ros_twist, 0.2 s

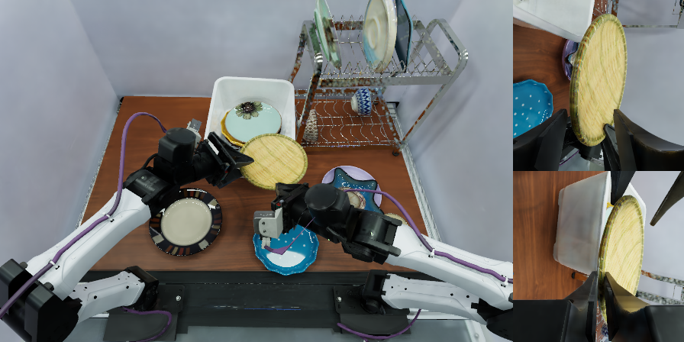R 214 -39 259, 59 69 -43, 51 10 86, 7. L 274 48 269, 60 -67 -43, 16 -43 89, 50. Camera -114 27 875, 52 -2 -85, 0 -100 2

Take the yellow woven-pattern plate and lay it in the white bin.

right_twist: {linear: {x: 0.000, y: 0.000, z: 0.000}, angular: {x: 0.00, y: 0.00, z: 0.00}}
right_gripper: {position: 0.000}
left_twist: {linear: {x: -0.036, y: 0.088, z: 0.036}, angular: {x: 0.06, y: 0.00, z: -0.04}}
left_gripper: {position: 0.050}
